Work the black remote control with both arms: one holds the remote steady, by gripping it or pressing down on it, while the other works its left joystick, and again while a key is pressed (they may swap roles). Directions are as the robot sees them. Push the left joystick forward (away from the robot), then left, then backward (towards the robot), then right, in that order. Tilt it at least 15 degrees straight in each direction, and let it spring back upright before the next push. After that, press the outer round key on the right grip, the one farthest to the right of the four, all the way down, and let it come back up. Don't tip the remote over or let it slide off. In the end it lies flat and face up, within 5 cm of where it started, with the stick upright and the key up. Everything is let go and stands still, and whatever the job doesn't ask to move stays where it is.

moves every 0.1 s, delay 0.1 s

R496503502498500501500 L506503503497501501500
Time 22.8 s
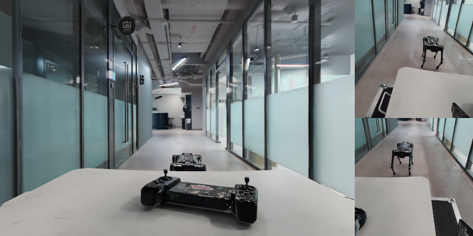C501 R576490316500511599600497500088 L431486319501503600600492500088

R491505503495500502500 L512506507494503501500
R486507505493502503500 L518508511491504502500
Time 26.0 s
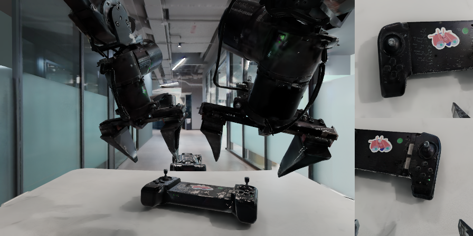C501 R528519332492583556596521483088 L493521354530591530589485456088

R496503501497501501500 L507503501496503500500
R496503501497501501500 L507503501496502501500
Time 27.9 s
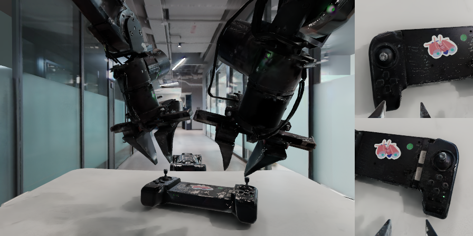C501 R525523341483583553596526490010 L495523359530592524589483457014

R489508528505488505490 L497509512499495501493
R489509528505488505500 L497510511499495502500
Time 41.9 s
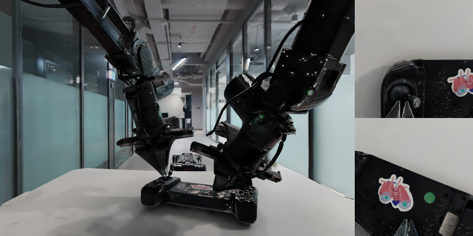C501 R520536356466574558593536508000 L496532368526594523592483465004

R505511491496500497500 L502499504
R504511490495500498500 L502499504
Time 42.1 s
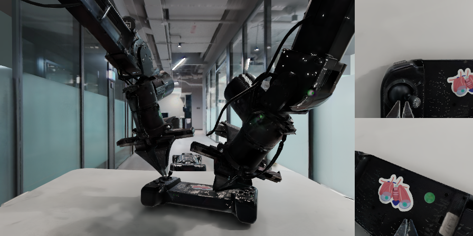C501 R520536356466574558593536508000 L496532368526594523592483465004

R504511490495500498500 L502499504
R504511490495500498500 L502499504
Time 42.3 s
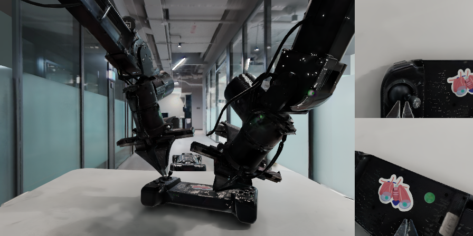C501 R520536356466574558593536508000 L496531368526594523592483465004

R505511491495500497500 L502499503
R505511491495500497500 L501500502
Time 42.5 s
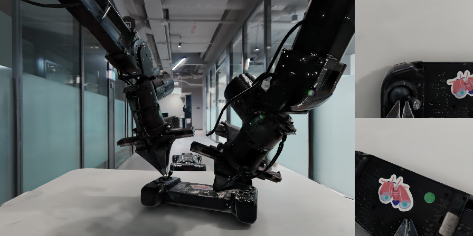C501 R520536356466574558593536508000 L496531369526594524592483465004

R505511490495500497500
R504511490496500498500
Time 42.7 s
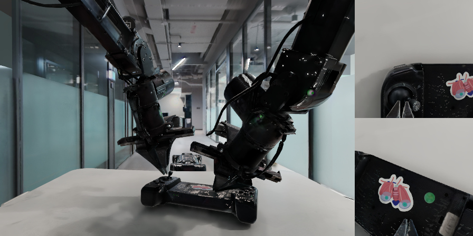C501 R520536356466574558593536508000 L496531369526593525592483465004

R504511490495500498500
R504511491495500498500
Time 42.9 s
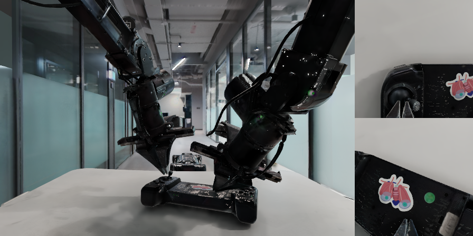C501 R520536356466574559593536508000 L496531369526593525592483465004

R505511491495500497500
R505511490495500497500
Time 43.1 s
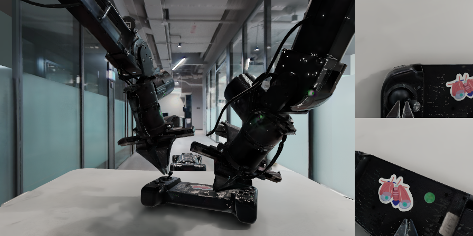C501 R520536356466574558593536508000 L496531369526593525592483465004

R505511490495500497500
R504511490495500498500 L493500502
R504511490495500498500 L486500505
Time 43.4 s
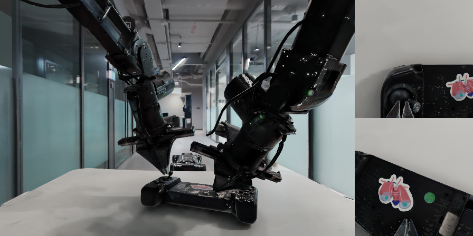C501 R520536356466574558593536508000 L496531369526593525592483465004

R505511490495500497500 L486496505
R505511491495500497500 L487491504
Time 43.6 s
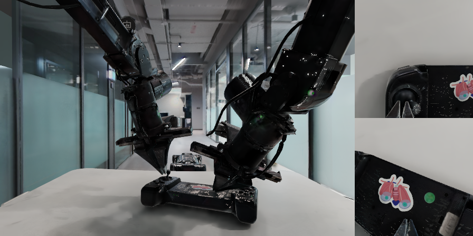C501 R520536356466574558593536508000 L493531371526593525593483466004

R501501498499500499500 L495489495500500501496
R497492505502500501500 L499487490
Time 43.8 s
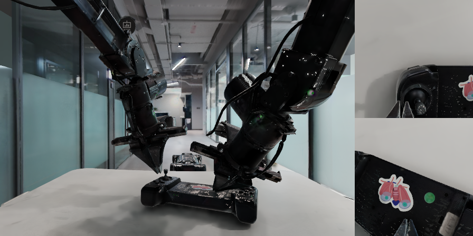C501 R520536356466574558593536508000 L493530370527593524592482466000

R496484507504500502500 L506486485
R495477507505500503500 L512487483
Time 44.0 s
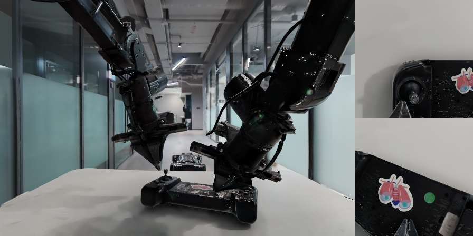C501 R520536356467575558593536508000 L494528368527593524592482465000

R498472505503500499500 L517492484
R500467506502501496500 L520497487
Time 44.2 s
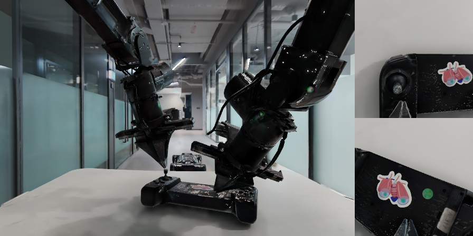C501 R521535355468577555594534507000 L499526365527593524592482464000

R508467501499501491500 L515509492
R517472495497501488500 L510518496
